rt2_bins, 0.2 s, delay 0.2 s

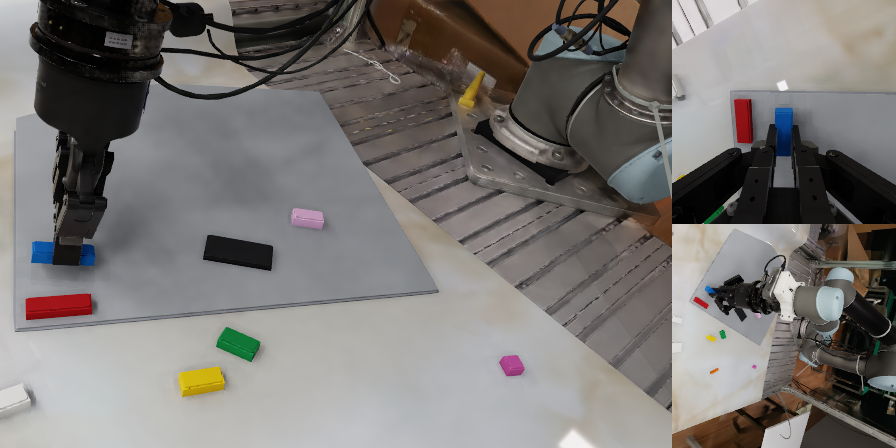R 644 -89 32, 18 7 -98, -40 -91 -13, 15. Camera 833 290 427, -65 -45 -61, -70 67 25

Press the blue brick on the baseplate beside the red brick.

0 129 127 127 129 126 128 255
